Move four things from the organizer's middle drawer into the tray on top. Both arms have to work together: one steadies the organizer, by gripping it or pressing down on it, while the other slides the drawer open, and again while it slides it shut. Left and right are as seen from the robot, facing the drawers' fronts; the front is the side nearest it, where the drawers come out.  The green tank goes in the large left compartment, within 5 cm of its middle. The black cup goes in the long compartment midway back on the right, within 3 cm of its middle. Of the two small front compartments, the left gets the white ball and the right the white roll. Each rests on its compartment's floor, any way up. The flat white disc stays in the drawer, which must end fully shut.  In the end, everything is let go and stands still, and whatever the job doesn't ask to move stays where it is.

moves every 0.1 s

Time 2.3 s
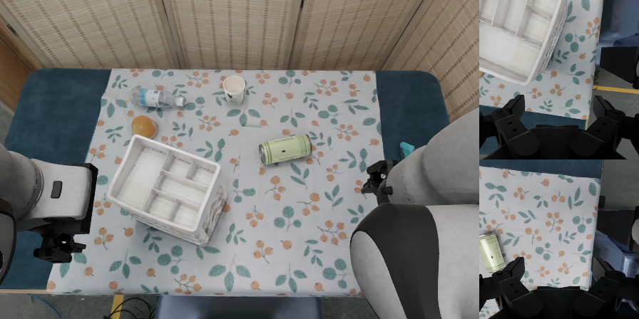C567 R558635281500600502504502400085e562554161 L432635280500600503505503400085e437554159

R497500498500493500500 L501501505500501498460
R494499497500487500500 L503501511499502496460
R492499494500481500500 L505503522498504493460
R491499493500478500500 L507504530497506491460
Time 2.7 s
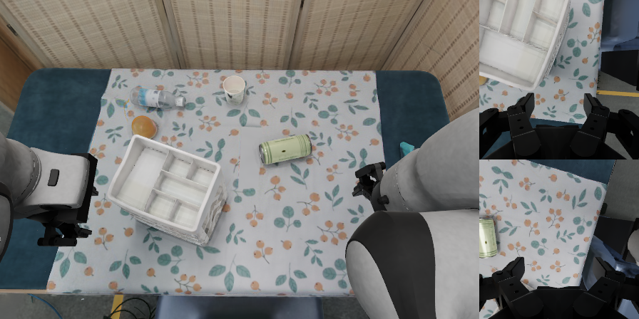C567 R556635280500600502526502403085e565555160 L433636285506600501500501400057e435551166

R487499491500469500500 L509505539497508488468
R483499490500461500500 L510505544496509486478
R480499488499457500500 L510505548496509485488
R480499488499455500500 L511505548496509484500
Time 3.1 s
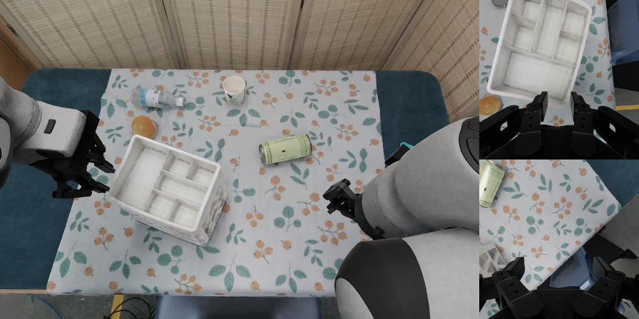C567 R549635276499600502569502428085e572557158 L436638300523597496489499401030e432546187

R478500488500454500500 L511504547496509484500
R478500488500455501500 L510504547496510484500
R477501488500455500500 L509504546496510486500
R476501489500454500500 L509504543496509486500
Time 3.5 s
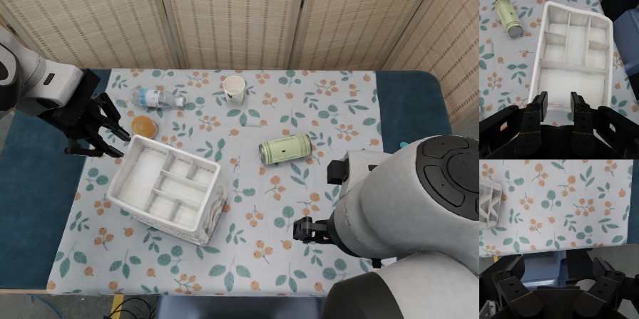C567 R538635270498600501600502498085e585559160 L441641321545588486473499404030e433548217

R473502489500454500500 L508502535497507489500
R473503489499454500500 L505501529497505490500
R473503490500454499500 L503500520498504493500
R471503491500454499500 L503500514499503495500
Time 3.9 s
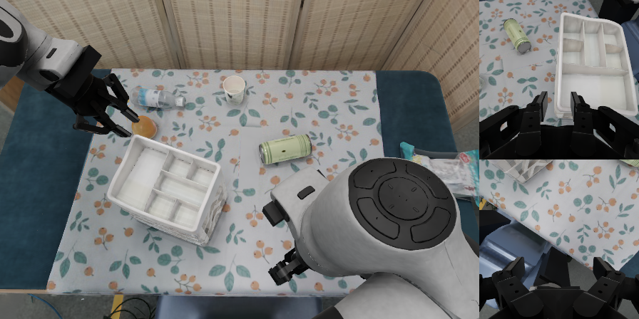C567 R527636265499600500577501564085e594559167 L442642332554582480466500406030e433554233

R468505493500455500500 L501500507
R467506494500454500500 L501499502
R465508495500454499500
R463508495499455499500
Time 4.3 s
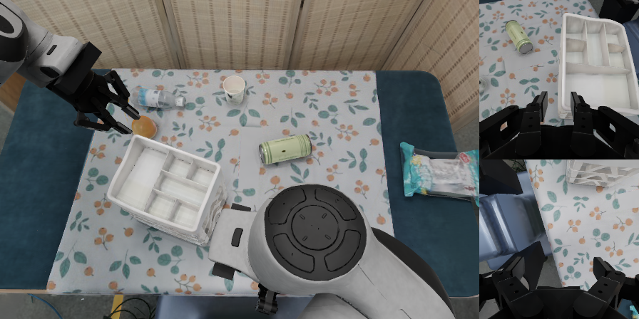C567 R512639261500600500518500598085e597556179 L442642333555581480466500406030e433555234

R459511498500455497500
R458513500501455495500
R452517501503455492500
R449519504504455491500
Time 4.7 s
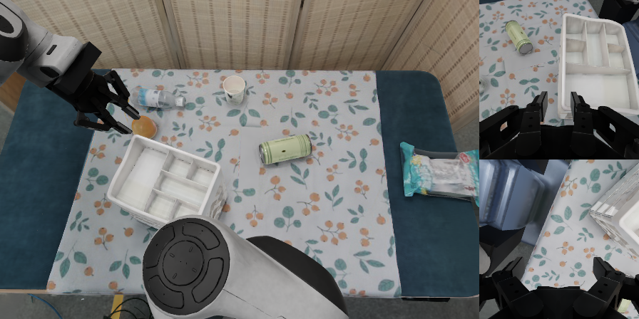C567 R497644259507600504459500591085e590550193 L443642333555581480466500406030e433555234

R445523510507459491500
R444526512509462491500
R444529515511469492500
R445531518512475493500
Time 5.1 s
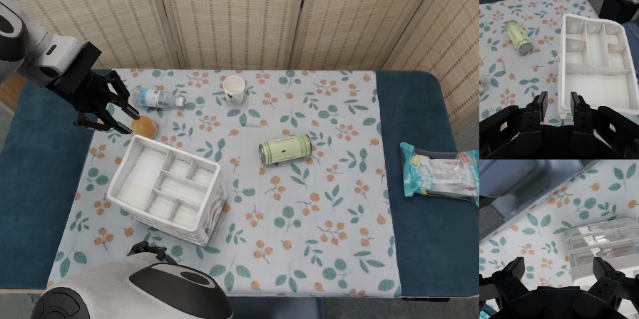C567 R470656263513596525414498550085e562546203 L442642333555581480466500406030e433555234

R448533523513485494500
R450534525514492494500
R451535527513497494500
R451535528513500495500
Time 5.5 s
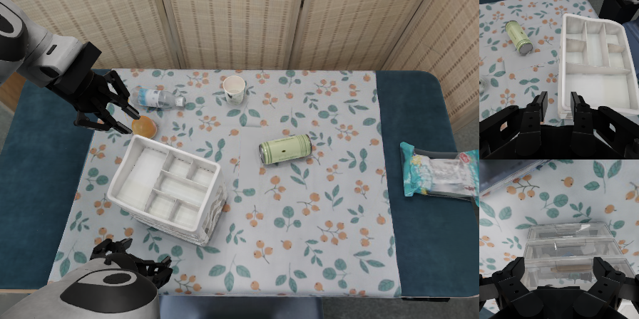C567 R450671272516589544408497540085e534551208 L442642333555581480466500406030e433555234

R458532528510501496500
R463529526509500497500
R473523521506500497500
R478519519505500498500
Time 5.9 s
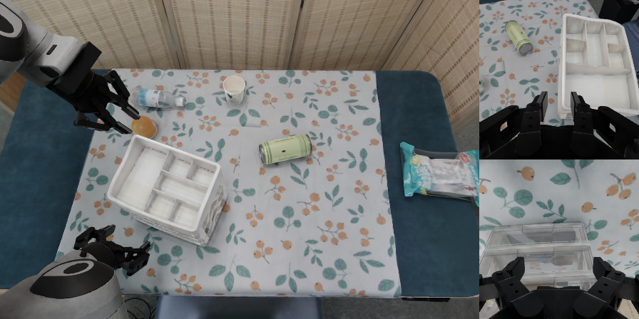C567 R437682280519583553408496540085e515561212 L442642333555581480466500406030e433555234

R485513513503500499500
R488509510
R495504505
R498501502
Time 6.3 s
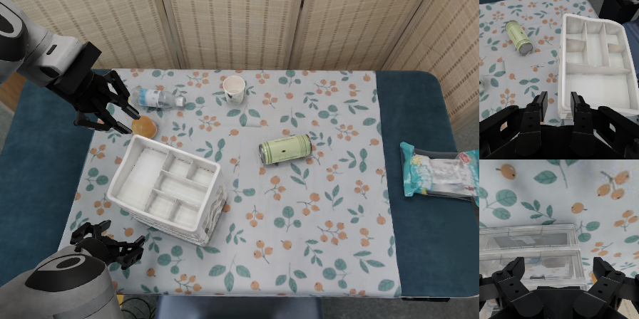C567 R432686284520581555408496540085e509566214 L442642333555581480466500406030e433555234

hold
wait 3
R501506504 L504505498
R502511508 L508509497
R504521515 L515517495500501500500
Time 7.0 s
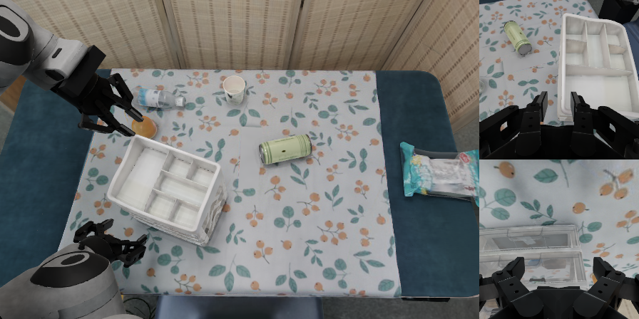C567 R433689286520581555408496540085e508567215 L445644332555581479465500406030e433555234

R504525519501501500500 L519521493
R503523518 L518522493
R502518514 L514520493
R501511509 L509513495
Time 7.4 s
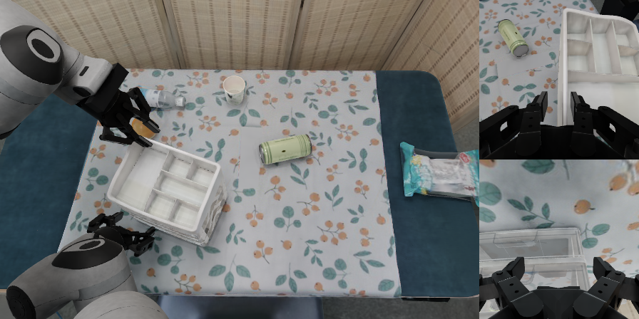C567 R435698292521581555409496540085e504572218 L451653330555581479465499406030e435555235

R501508507 L506508496
R499504504500500500471 L503504498501501500470
R499502502500500500471 L501501499501501500470
R499500501500500500475 L500500500500500500473
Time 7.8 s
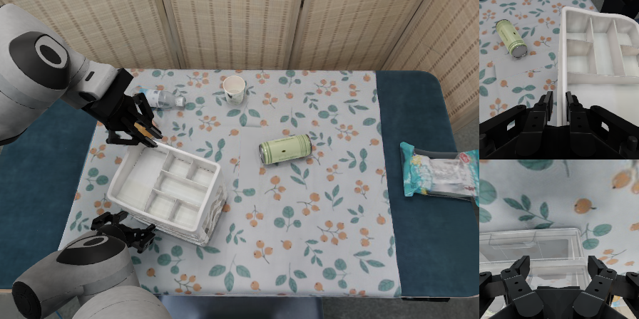C567 R435699293521581555409496540069e504573219 L453654330555581479464500407013e435555234

R500501501500500500484 L500500500500500500483
R500501501500500500491 L501501499500500500492
R500501501500500500491 L501501500500500500493
R500501501500500500491 L501501500500500500493
L501501500
R498501497 L501501500
R496501493 L501501500
R493501485 L501501500
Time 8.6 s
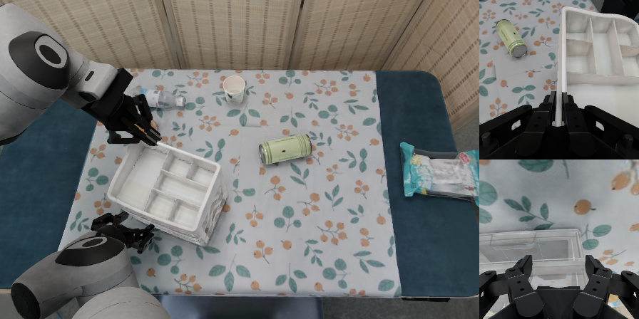C567 R435699293521581555409496540065e504573219 L453654330555581479464500407008e435555234

R491501479 L501500500
R489501475 L501500500
R489501475 L501501500
R491501478 L500501500
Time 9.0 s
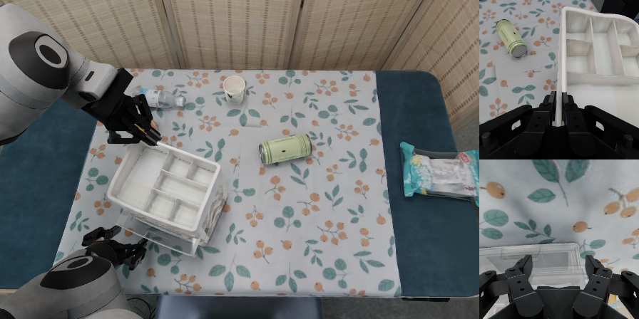C567 R431699283521581555409496540065e503572216 L453654330555581479464500407008e435555234

R492501481 L500500500
R495501487
R496501490
R498501494
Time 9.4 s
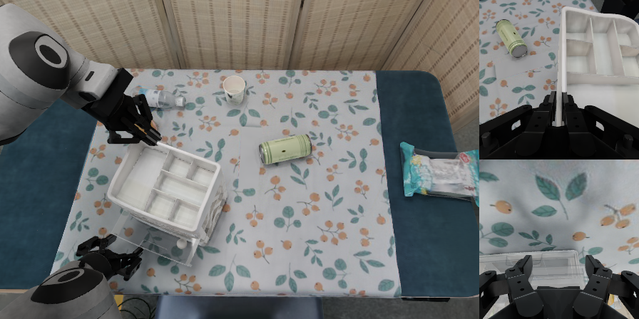C567 R429699278521581555409496540065e502572214 L453654330555581479464500407008e435555234

R499501497
R499501498
hold
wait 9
R499501499500500500519
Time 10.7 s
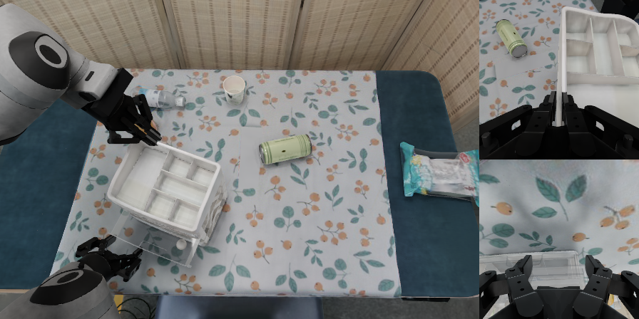C567 R429699278521581555409496540066e502572214 L453654330555581479464500407008e435555234

R499501499500500500519
R498496496498500501519
R498489495495500502510 L500500499
R498478491490499505500
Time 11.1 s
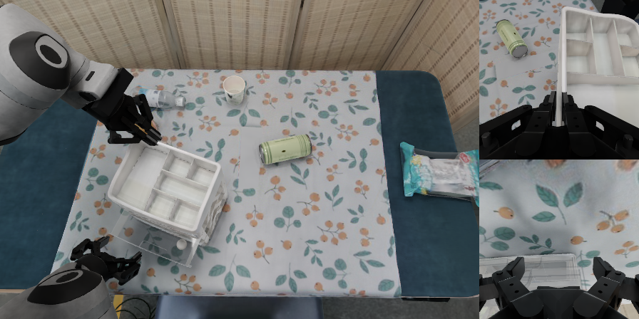C567 R428698276520583552409496540085e503571214 L453654330555581479464500407008e435555234

R499473487487499506500
R503465485487499507460
R505460484487500506460
R516467493492500503460
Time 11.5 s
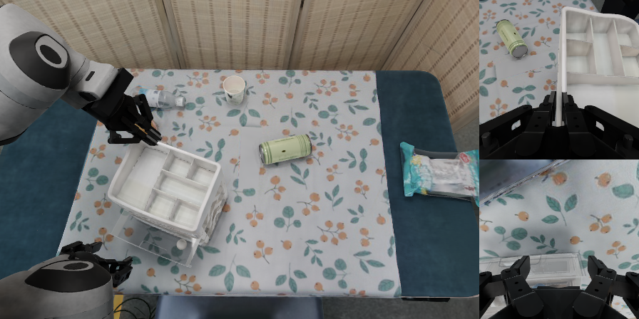C567 R428685271511593536409495540072e515562216 L453654330555581479464500407008e435555234

R525475504496499501460
R533490513493498501467
R535496517487497503476
R532501520488496502485
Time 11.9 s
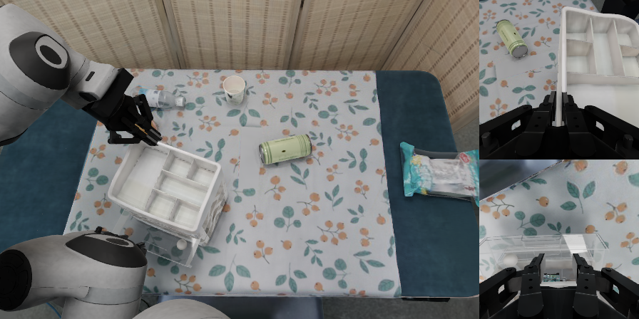C567 R441679277508597523408498538032e525556217 L453654330555581479464500407008e435555234

R524505516493495500495
R510515503497497499500
R504519501
R501519501
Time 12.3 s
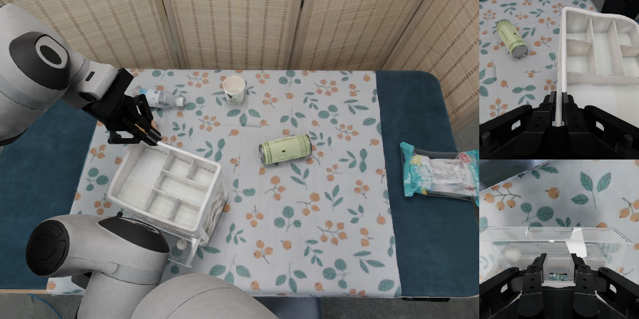C567 R446685280508598519406501535030e526556220 L453654330555581479464500407008e435555234

R500515499
R497506492500500501500
R495501488499500501500
R494498482497500501500
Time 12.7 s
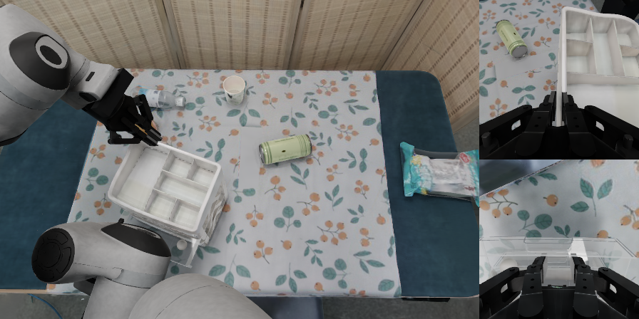C567 R444688278507598518406500535030e524558221 L453654329555581479464500407008e435555234

R493497478495500501500
R492497473494500502500
R491497472494500502500
R493498476495500502500
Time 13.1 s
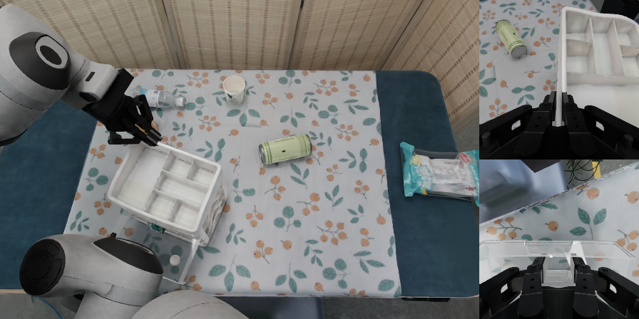C567 R440688266504599510406500535030e525557219 L453654329555581479464500407008e435555234

R494498480496500501500
R497498487
R498498491498500500500
R500498495
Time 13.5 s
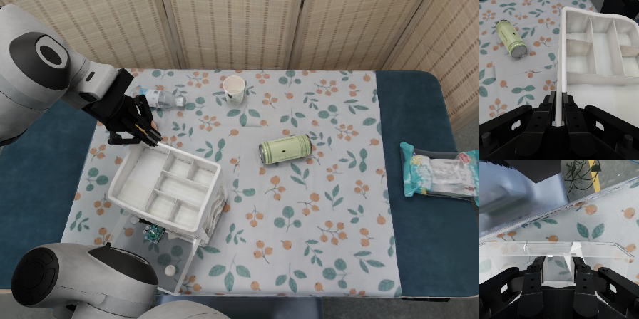C567 R438687261503600507406500535030e525557219 L453654329555581478464500407008e435555234

R501498497
R503493503
R505489508
R507483511505500498500
